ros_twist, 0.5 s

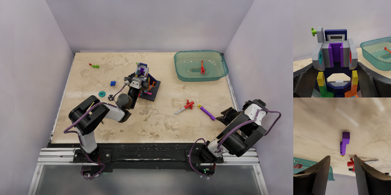R 209 -420 70, 20 15 -97, -70 72 -3, 46. L 392 39 218, 90 -32 31, -33 -94 -2, 71. Camera -155 12 954, 48 0 -87, 0 -100 0

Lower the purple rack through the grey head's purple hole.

right_twist: {linear: {x: 0.001, y: -0.002, z: 0.001}, angular: {x: -0.02, y: 0.00, z: 0.00}}
right_gripper: {position: 0.047}
left_twist: {linear: {x: 0.000, y: 0.000, z: 0.000}, angular: {x: 0.00, y: 0.00, z: 0.00}}
left_gripper: {position: 0.070}
